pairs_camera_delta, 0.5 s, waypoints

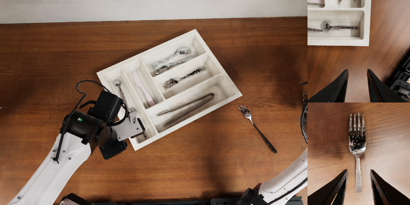R 565 27 914, 1 36 93, 98 19 -8, 41. L -109 120 766, 17 28 95, 47 82 -33, 35. Camera 894, 0 -37 -93

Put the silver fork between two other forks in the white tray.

R: position x=-5 y=+10 z=+19 rotation rx=-1.2 ry=-1.0 rz=+0.3 grip=+1 | L: position x=+0 y=+0 z=+0 grip=+1
